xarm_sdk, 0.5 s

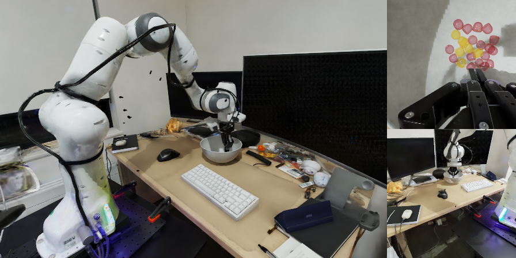R 619 -155 47, 1 -1 -100, 71 70 0, 6. Camera -217 -560 503, 76 56 -34, 58 -81 -4
arm.set_servo_cartesian([619.0, -154.8, 46.6, 179.9, 0.7, 134.7])
arm.set_gripper_position(57)

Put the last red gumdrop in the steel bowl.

arm.set_servo_cartesian([619.6, -153.7, 45.4, 180.1, 0.2, 134.7])
arm.set_gripper_position(0)
